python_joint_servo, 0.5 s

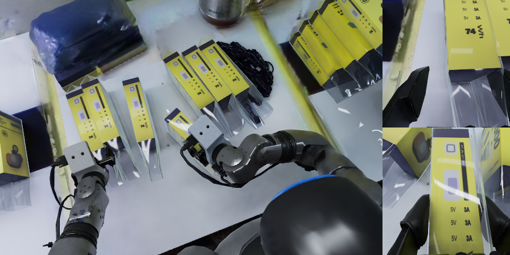R joints -55 -20 52 -23 98 41 -83, 266 44 98, 68 31 -66, 42 -91 0, 44. L joints -58 93 -87 -4 -105 -4 11, 321 290 76, 76 1 -65, 4 -100 3, 66. Camera 90 117 762, 29 -11 -95, -35 -94 0
right.servo_j([-0.965, -0.346, 0.904, -0.399, 1.708, 0.718, -1.452])
right.gripper.move(0.044)
left.servo_j([-1.018, 1.630, -1.516, -0.072, -1.839, -0.074, 0.195])
left.gripper.move(0.066)

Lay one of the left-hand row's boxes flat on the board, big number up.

right.servo_j([-1.283, -0.061, 0.857, 0.396, 1.540, 0.558, -1.260])
right.gripper.move(0.033)
left.servo_j([-1.013, 1.656, -1.521, 0.050, -1.799, -0.036, 0.027])
